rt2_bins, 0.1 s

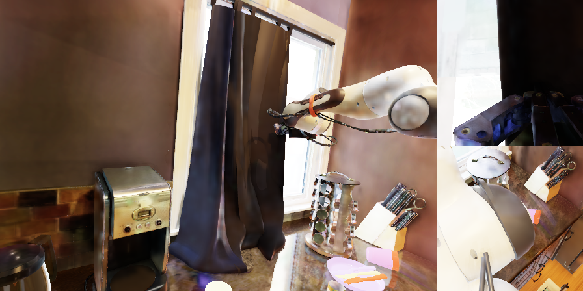R 812 -231 511, 82 -21 -54, 25 97 1, 0. Camera 50 619 538, 84 -54 -10, -54 -84 8

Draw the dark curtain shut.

0 128 121 128 128 127 126 254
